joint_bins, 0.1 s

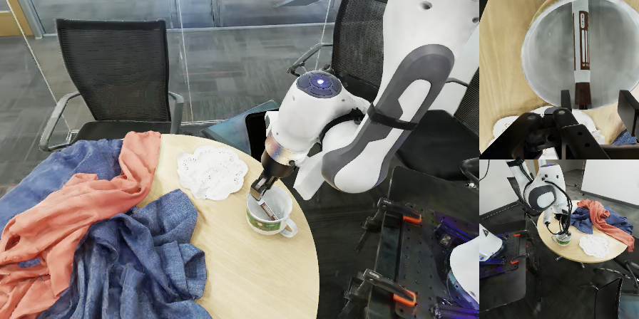R joints 5 20 -9 -148 -20 182 29, 493 -8 128, 24 -5 -97, 22 98 0, 45. Camera 349 462 723, 29 -65 -71, -91 -42 1

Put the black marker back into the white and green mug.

128 123 129 127 130 124 126 249
